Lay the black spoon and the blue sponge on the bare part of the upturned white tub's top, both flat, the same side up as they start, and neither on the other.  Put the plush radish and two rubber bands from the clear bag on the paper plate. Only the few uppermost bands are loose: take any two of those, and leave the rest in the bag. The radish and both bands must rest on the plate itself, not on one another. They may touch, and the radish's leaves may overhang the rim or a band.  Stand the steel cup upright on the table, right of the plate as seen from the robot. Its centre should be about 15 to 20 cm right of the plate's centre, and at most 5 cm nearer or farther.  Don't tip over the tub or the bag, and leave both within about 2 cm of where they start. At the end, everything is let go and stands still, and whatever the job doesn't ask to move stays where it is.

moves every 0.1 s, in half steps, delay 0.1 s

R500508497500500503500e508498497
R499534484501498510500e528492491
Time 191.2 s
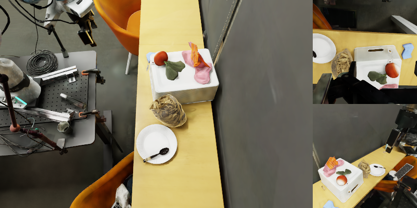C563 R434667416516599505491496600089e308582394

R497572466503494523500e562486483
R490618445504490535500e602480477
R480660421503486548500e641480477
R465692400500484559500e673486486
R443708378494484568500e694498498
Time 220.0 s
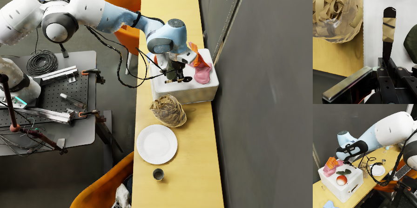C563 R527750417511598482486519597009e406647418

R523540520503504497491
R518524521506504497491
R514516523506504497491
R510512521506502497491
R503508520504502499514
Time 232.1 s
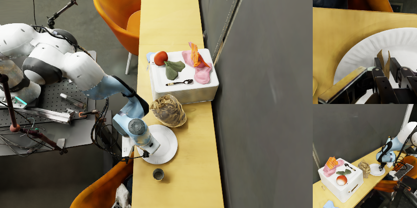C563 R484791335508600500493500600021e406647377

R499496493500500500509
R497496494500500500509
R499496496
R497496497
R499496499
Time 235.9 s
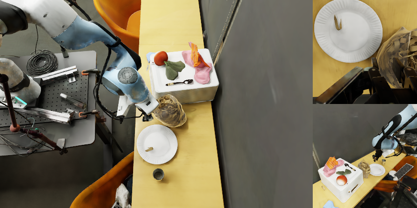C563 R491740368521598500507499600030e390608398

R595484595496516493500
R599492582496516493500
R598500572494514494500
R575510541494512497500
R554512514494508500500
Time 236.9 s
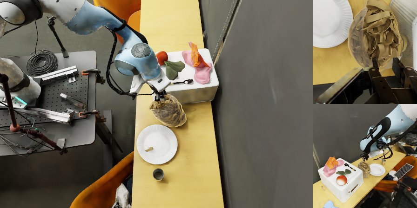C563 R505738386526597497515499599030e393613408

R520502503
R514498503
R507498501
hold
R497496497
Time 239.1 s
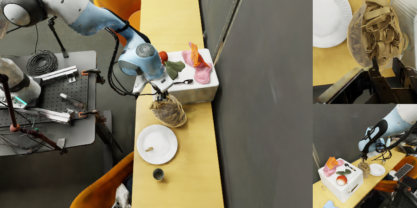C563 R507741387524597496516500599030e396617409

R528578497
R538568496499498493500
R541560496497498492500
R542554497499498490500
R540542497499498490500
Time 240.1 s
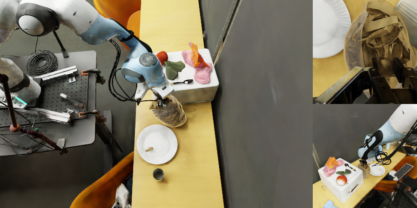C563 R508753386522597496515501599030e401625408

R524516499499500493500
R518514499
R510508499
R506502500
hold
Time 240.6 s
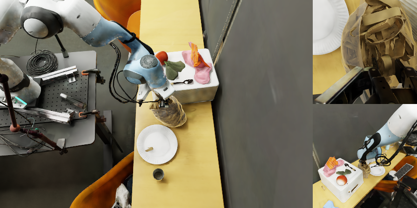C563 R511756386525597495515501599030e402628409

R499494501
R497494500
R494496500
R494496500
R494496500
R494496500
R494496500
R494496500
R494496500
R494496500
R494496500
R494498500
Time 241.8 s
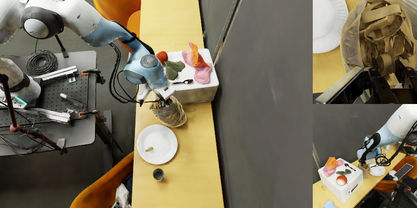C563 R512755386526596495515501599030e402628409

R493500499
R493500499
R494500500501500501470
R497500500501500501470
R497500500501500501473
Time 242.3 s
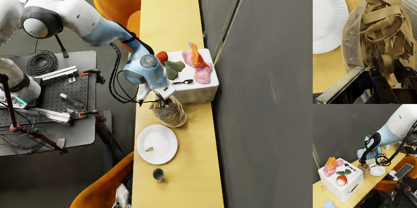C563 R511755386526597495515501599017e402628409

R499502501501500501483
R499502501501500501483
R499502501501500501483
hold
hold
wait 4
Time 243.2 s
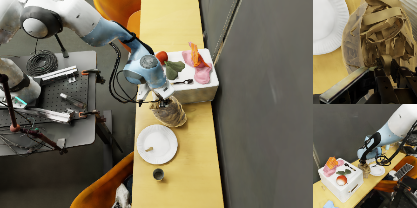C563 R511755386525597496515501599017e401627409

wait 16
R494464500
R483430500500500503490
R460396486500502508490
R435374466500502511490
R411402425499502513490
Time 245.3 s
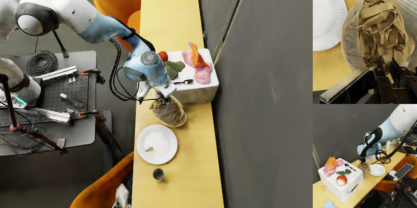C563 R510745386524597498516498599017e399621407

R392438393496502513490
R381486370496502513490
R381518362496502516490
R391556377497502514490
R404582395497502514490
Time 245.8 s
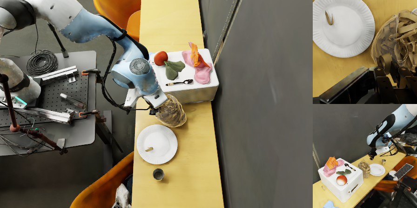C563 R494740363516599498517499599017e394612400

R424614432499504513490
R443640458499504510490
R465658473497504506490
R482666476494502503490
R504660476494502500490
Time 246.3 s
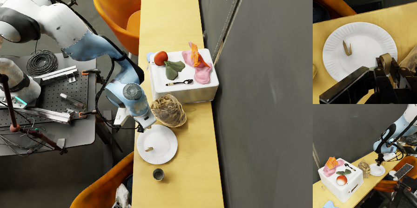C563 R480762356507600501518498598017e398620394

R521652476492502497490
R533632476493502496490
R534616477492502494490
R533596479493502493490
R530580479493502493490
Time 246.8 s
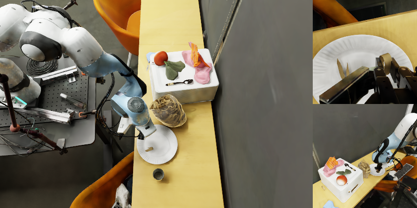C563 R481785355505600501519498598017e406636391

R525554480493500493490
R521534482493500493490
R518520482493500493490
R514512483494502494490
R506506483493502496514
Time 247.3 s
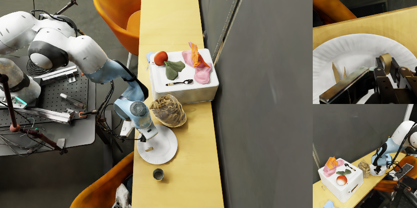C563 R483790354506600501518498598017e408643390

R499504484493502496514
R496504487494500497514
R494504489494500497506
R494504489494500497500
R494504489494502497500
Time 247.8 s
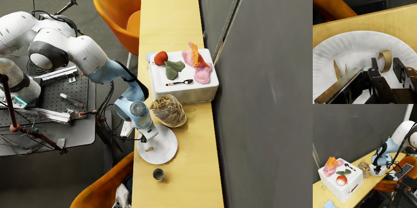C563 R484790354507600500519499598031e408643390

R493506490
R493506490
R492506492
R493504496
R496500499
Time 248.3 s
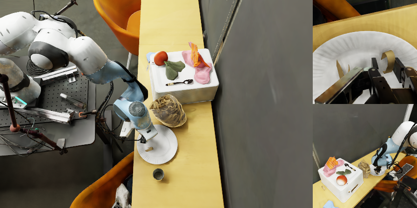C563 R483791352508600498519500598030e408643390

hold
hold
R500498503
hold
hold
hold
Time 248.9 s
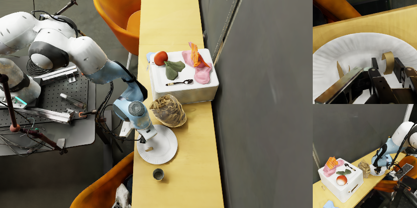C563 R483791353508600498519500598030e408642390

hold
R499498499
R499496499
R499496499
R499496499
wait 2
R496462501501504501500
R493426501501510501500
R490380504503514503500
R486350511504518504500
R483332517507518507500
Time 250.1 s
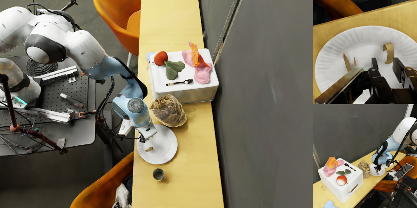C563 R484779351510599495525502597030e405634393

R480328520507520507500
R480332531508522508500
R479340541507522510500
R482364575504522510500
R486384602504522510500
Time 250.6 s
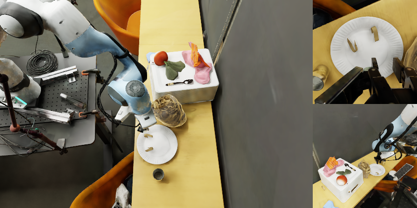C563 R486747356509600497540499592030e396615401

R487416632504520510500
R489438644501518510500
R492458647501518510500
R494466644499520510500
R502472640499520510500
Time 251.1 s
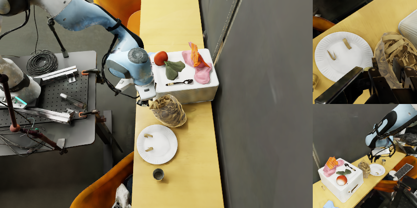C563 R486735385506600499552497585030e387607412

R507474637499520510500
R516476637499518507515
R527478637497518508515
R537482636497518508524
R544488634497518508515
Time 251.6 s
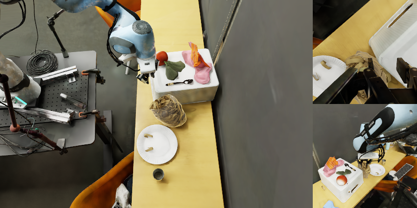C563 R488731415504600501563496577045e383607423

R552498631494518508523
R557504633494518508516
R560510639493518507523
R561512643493518507518
R558514634494516508518
